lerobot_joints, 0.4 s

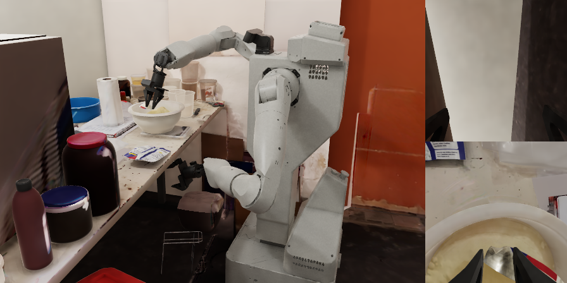R joints -114 -14 105 91 -75 -54 28, 557 206 156, 16 35 -92, 98 2 18, 29. L joints -18 55 -28 -126 -45 44 5, 449 247 -159, 93 -1 -36, -36 -1 -93, 90. Camera -325 1613 581, 36 -87 -34, -92 -38 0
{"right_j1.pos": -113.6, "right_j2.pos": -13.8, "right_j3.pos": 105.4, "right_j4.pos": 90.9, "right_j5.pos": -75.2, "right_j6.pos": -53.6, "right_j7.pos": 28.4, "right_grip.pos": 32, "left_j1.pos": -17.9, "left_j2.pos": 55.0, "left_j3.pos": -28.0, "left_j4.pos": -126.0, "left_j5.pos": -45.2, "left_j6.pos": 44.2, "left_j7.pos": 5.1, "left_grip.pos": 100}

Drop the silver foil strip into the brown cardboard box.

{"right_j1.pos": -117.4, "right_j2.pos": -20.3, "right_j3.pos": 104.1, "right_j4.pos": 96.6, "right_j5.pos": -66.1, "right_j6.pos": -45.8, "right_j7.pos": 42.9, "right_grip.pos": 29, "left_j1.pos": -17.6, "left_j2.pos": 54.9, "left_j3.pos": -28.3, "left_j4.pos": -126.1, "left_j5.pos": -45.5, "left_j6.pos": 44.4, "left_j7.pos": 5.4, "left_grip.pos": 99}
